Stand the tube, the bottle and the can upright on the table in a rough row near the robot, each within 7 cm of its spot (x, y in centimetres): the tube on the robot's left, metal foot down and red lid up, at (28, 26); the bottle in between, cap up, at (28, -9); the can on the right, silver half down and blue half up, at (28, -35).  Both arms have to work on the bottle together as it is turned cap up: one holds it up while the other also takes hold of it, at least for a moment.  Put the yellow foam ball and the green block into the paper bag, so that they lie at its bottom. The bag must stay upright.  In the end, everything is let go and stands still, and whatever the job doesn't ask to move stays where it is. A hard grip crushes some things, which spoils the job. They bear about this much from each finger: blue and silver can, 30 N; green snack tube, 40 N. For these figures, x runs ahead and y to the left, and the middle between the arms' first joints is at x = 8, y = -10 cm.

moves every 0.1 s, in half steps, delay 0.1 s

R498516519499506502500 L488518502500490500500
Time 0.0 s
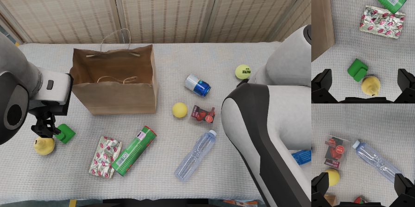C567 R556641299499600500498500400085e557557180 L432640299499600500498500400085e432557181

R494530539499512502500 L479538504500480500500
R489564578498524506500 L455578509500460500500
R483598612496532509500 L436616512498444499500
R478626638491538511500 L420650514496432498500
R476642655486542512500 L412666513494426498500
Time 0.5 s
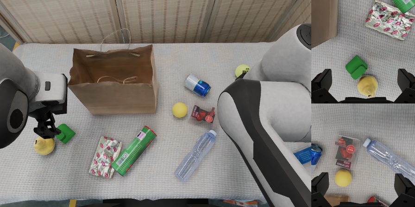C567 R555648310496600505486504401085e557553193 L424650301499600503522503402085e434555186

R476646664486544513500 L409672514494422498500
R476644670486546513500 L410672516494420498500
R477642671486546513500 L417660517494426498500
R477638671488546512500 L424650515494430498500
R477632662490542513500 L440624514494444498500
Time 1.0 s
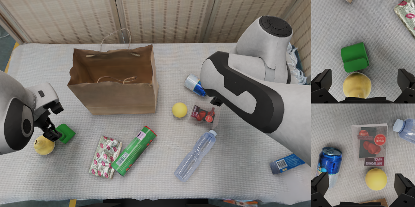C567 R551671337489599502459497409085e557550231 L408678303499600503564502423085e434549207

R476624655490540513500 L453602513494456498500
R479604626491534511500 L472564510494472498500
R481584605493528510500 L485536511496484498500
R486554570495518507500 L491516511498492499500
R489530541498512506500 L496506509
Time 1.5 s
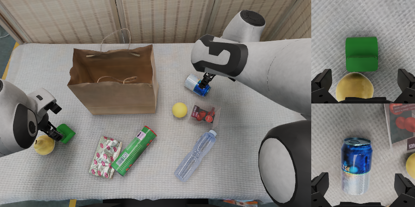C567 R549688357485599500444492418085e557559258 L403690304500600500577500436085e430548223

R491512522498508504500 L497506507
R492504509498506504500 L497508503
R491504505498504504500 L497508501
R490506502 L497508501
R493508501 L499508502
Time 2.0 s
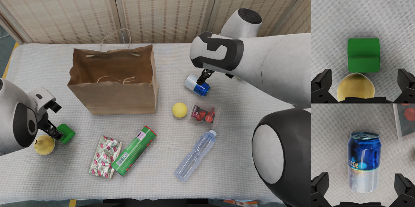C567 R548690361484599501441491419085e557562262 L402690305500600500578500437085e429548224

R497508501 L498506504
R499508502 L499502502
R501506503
R501504503
hold
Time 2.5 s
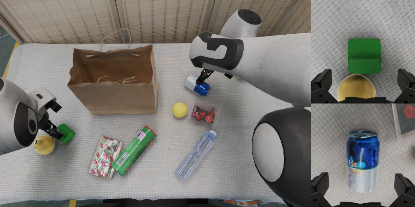C567 R548691361483599500441490420085e557562263 L402691305500600500578500437085e429548225

hold
hold
R499498497
hold
hold
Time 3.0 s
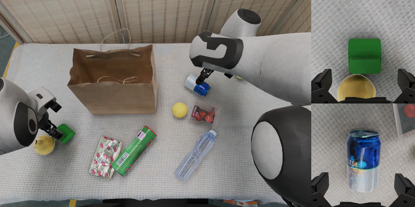C567 R547691361483599500441490420085e557563263 L402691305500600500578500437085e429549226

hold
R493514495509500495500 L501520498
R489532491515500489500 L501544498
R486552492516500487500 L501576498
R486568487514500488500 L502604496
R489580491508500491500 L502606494
R494584498508500492500 L503598497
R498578504505500493500 L503574499
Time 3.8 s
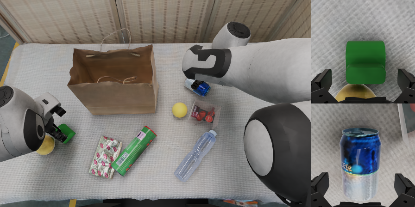C567 R544701360486599506440496420085e555565266 L402704304500600501578501437085e425551237

R499568506505498493500 L500552504
R499550508504498495500 L501528509
R497536512506498496500 L500514511
R498520514506498496500 L501506509
R499510513506498496500 L501504507
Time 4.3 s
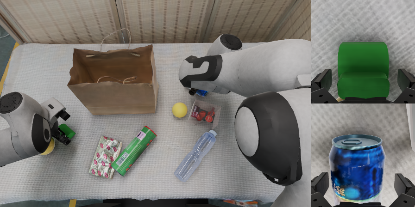C567 R544711359487599505440496420085e555569272 L402710304500600500578500437085e422554246

R500504511506498496500 L502506505500500500460
R500500511506498496500 L502506505500500500460
R501502509506498496500 L502506505500500500460
R501502509506498496500 L503506503500500500460
R501502507506498496500 L503482503500500500460
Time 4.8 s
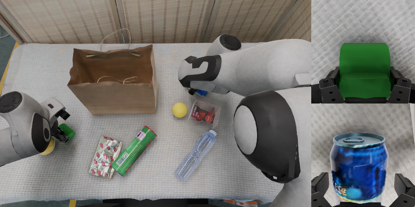C567 R544711360487599506440497420085e555570273 L402710305500600500578500438057e422553245

R501504503 L504458502500500500460
R505504498502498496474 L506408502498508499460
R506504496499500497474 L510358502498514499490
R507500494499500497477 L516312504498530499490
R506498496501502498492 L520282504500542500490
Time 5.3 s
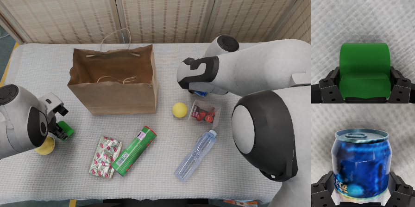C567 R543712361488599508441499419059e554570273 L402699308501600497575498434057e426551236

R504498495 L526274500501552498490
R502498496 L528280497500556500490
R502498494 L526290496498560499490
R501498494 L524300495498560499490
R501498494 L519306497496560500490
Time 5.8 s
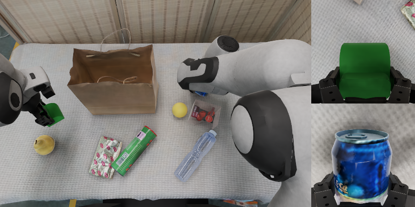C567 R544712362489599508440500420059e554570273 L407661312502600497549496413057e433548210

R501498494 L516310498496558500490
R501498494 L514310497495558502490
R501498494 L512310498493558501490
R501498494 L529340514493558501490
R500496496 L545370532493558501490
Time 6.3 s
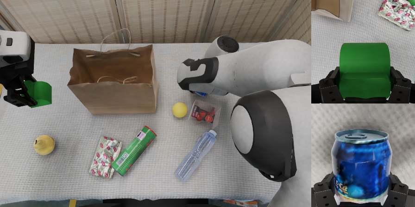C567 R544712361489599509440500420059e554570273 L413627316503600495514494401057e433549203

R502496496 L576422561493558501490
R501496498 L600466586491558501490
L611510602487558501490
R499496502 L613538607485558500490
R498496504 L596560597486554498490
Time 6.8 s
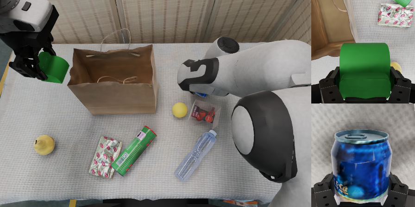C567 R544712361489599508440500420059e554570273 L433620330501600493477493403057e432549214

R498496504 L580570588490550498490
R498496504 L552562566493540497490
R498496504 L533548545496532498490
R498496504 L512518523498520499490
L499494506500512500490
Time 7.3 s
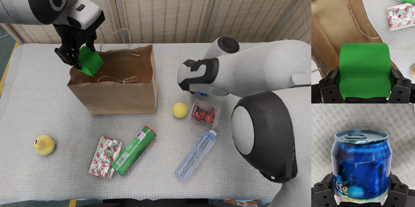C567 R544712361489599509440500420059e554570273 L446634343501599487454489412057e434549233

L491478496
L489472491
L489474489
L488478486
L488480486
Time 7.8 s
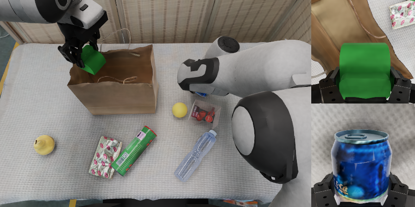C567 R544711361489599509440500420059e554570272 L447635345501599488451490414057e434550235

L487484484
L488488486
L489494489
L492500494
L495506496
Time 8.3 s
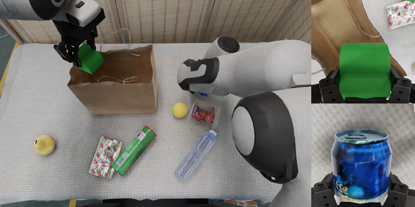C567 R544711361489599508440500420059e554570272 L445632344501599488451490414057e434550234

L499508497
L499508497
L500504500
hold
hold
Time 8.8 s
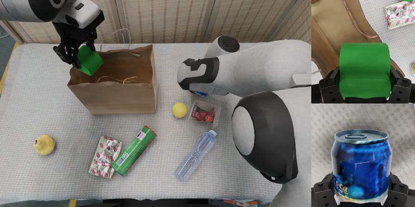C567 R544711361489599508440500420059e554570272 L445633343501599487451489414057e434550233

L500500504
L500500504
hold
hold
hold
hold
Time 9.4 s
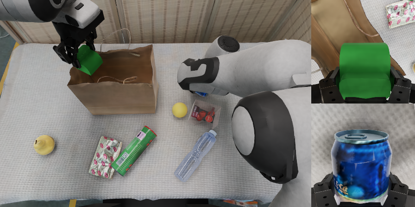C567 R544711361489599508440500420059e554570272 L445633343500599487451489414057e434550233

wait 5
R500502500499500502505 L503524499
R500502500499500502505 L504548500
L504590500
L505622498
R499502502500500500494 L503646499
R499502502500500500494 L504662502
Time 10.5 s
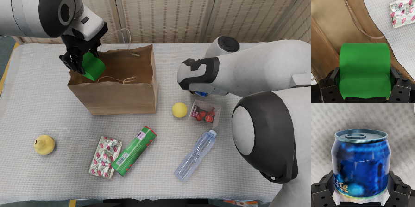C567 R544711361489599508440500420064e554570272 L445644343500599489450491414057e434550234

R499502502500500500495 L502666505
L503666508
R500478500 L502658510
R500456500 L502652510
R503414488492506503500 L502636510
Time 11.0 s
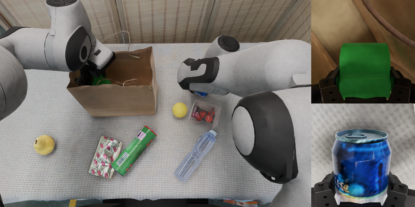C567 R544711361489599508440500420059e554569272 L445672341500599489450490414057e434553244

R505376472487512505500 L502624510
R512356440472528510500 L503608512
R520352413461542514500 L503598512
R523364390452552516500 L503580512
R525380380446556519500 L502566512
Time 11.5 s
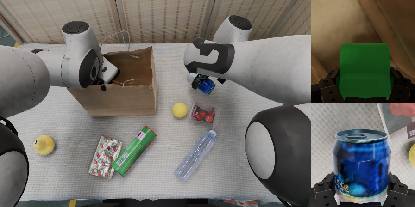C567 R544693355483598493432483429059e556562263 L446693341500599488450490414057e435557255

R525408374444558515500 L502544512
R525428369442556514500 L502526512
R526454363440556509500 L501516513
R524472356437554506500 L501510513
R525486350434552502500 L501510513500498500514
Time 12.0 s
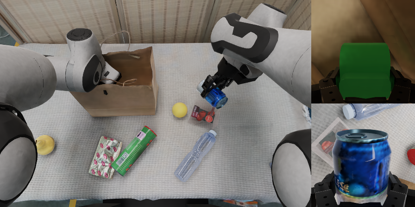C567 R549677332466588466418455466059e559557253 L446698341500599488449490414057e435559259

R523492343431550499500 L501512513500498500512
R522494340431548494500 L500510511500498500512
R521496339430546492500 L500510511497498501508
R520500341427542488500 L501486509
R522504342425538488500 L499462506
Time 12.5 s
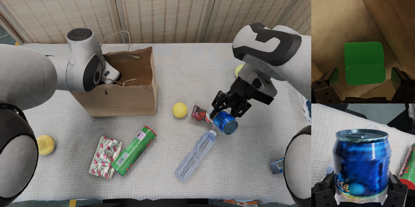C567 R555675302452564440414451516059e563557253 L446699342500599488450490414069e435559259

R522518346422534484500 L499418502
R527534350420530483500 L499380497
R529556356417522480500 L499344493
R530572358415518479500 L498324488
R527580370420514479500 L499318482
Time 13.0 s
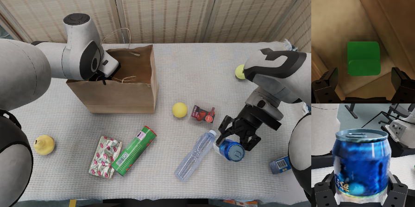C567 R558678280443539428418470549059e567560258 L446686346500599487450489414070e435558255

R524582382425510481500 L499322478
R520576413443506485500 L499328476
R516568442462502488500 L499334476
R515544469478498491500 L504336476499498497500
R515524489489496491500 L506336475498496499500
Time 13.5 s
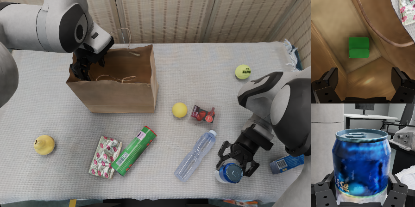C567 R559692263439514422421494561059e571573274 L446655346499599488450489414070e434552241

R514510497496496490500 L526358454500486504515
R513502499498496490500 L546382433501476507515
R510500496498496490500 L576422402503464514515
R510500491496498490500 L594452375504454521500
R508498491497496492500 L606476354506448527500
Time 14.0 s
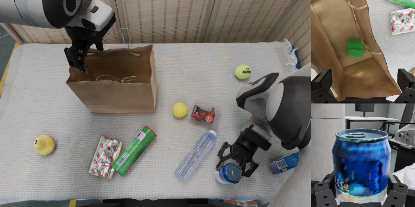C567 R560694263439513422421497561059e572577277 L455632339496599489467488406085e435549229

R508498491498498495500 L607492341508444527500
R505498493 L602500337512442529500
R502500494 L592504339512440529500
R500500496 L574526356515440530500
R497500497 L560548373515440530500
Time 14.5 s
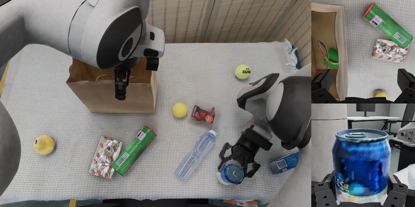C567 R562694262440513421420500561059e572577277 L479632315483598491507492401085e438548216

R497500497 L535596402518440529500
R497500497 L516634426521440528500
R497500497 L506660446523442527500
L502674455523442527500
L503674462522444525500
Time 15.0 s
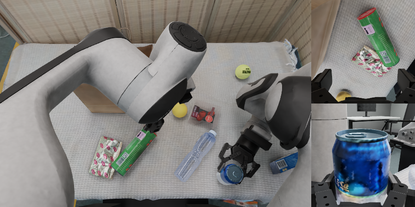C567 R561694262440513421420500560059e572576277 L487649302470595495541508409085e441549214

L508668466520446524500
L511658470517448520500
L512650472516450520500
L508626477511458515500
L506602481508466512500
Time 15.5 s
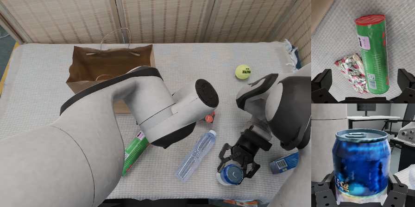C567 R561694262440513421420500560059e572576277 L491681296456590497567531433085e447551232

L503562488503478508500
L500528496502488505500
L498506499
L496494500
L492492499
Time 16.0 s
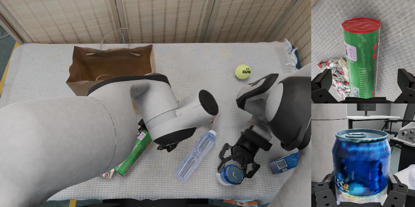C567 R561694262440514421420500560059e571576277 L492689295455589494573533440085e449554244

L489494495
L487494495
L489494495
L491494496
L493496497
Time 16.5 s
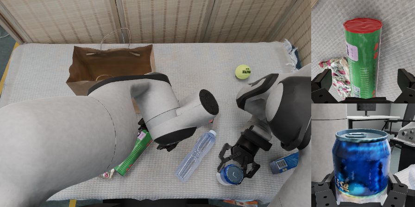C567 R561694262440514421420500560059e571576277 L492689295454589494573533440085e449554244

L494496498
L496496498
L496496498
L496496498
L496498498
hold
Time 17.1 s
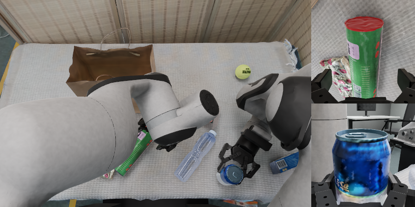C567 R561694262440514421420500560059e571576277 L491689295453588494572534440085e449554243

hold
hold
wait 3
R499518502 L494518498
R499536502 L486534498
R499546502 L471566496498498499500
